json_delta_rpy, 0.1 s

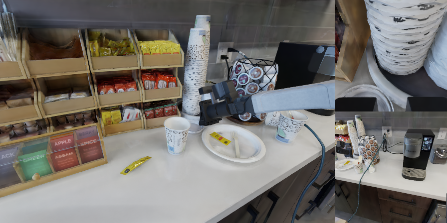R 668 121 17, 84 3 -54, 3 -100 -1, 5. Camera 180 538 400, 79 -40 -46, -44 -90 2

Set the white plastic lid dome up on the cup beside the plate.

{"arm": {"position": {"x": -0.9, "y": 1.9, "z": 6.4}, "rotation": {"roll": 0.4, "pitch": 0.3, "yaw": -0.1}, "grip": 0.02}}
